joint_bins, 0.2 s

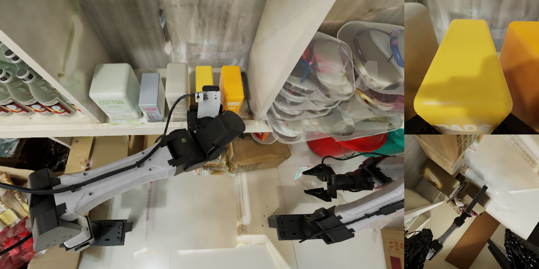R joints -56 131 55 -75 -35 -23, 153 -420 317, 8 91 -41, -78 -20 -59, 82. L joints -63 113 98 -22 -58 -33, 358 -16 581, 95 1 -32, 0 -100 -1, 42. Camera 51 6 1038, 40 -2 -92, -3 -100 1

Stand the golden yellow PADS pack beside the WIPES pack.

128 128 128 128 128 128 223 128 128 129 129 128 127 0
